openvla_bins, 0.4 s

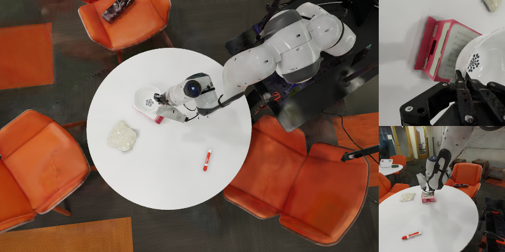R -144 -119 1210, -46 7 89, -86 -27 -43, 4. Camera 1297, 0 -18 -98

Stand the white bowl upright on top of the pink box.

126 129 133 128 128 128 0
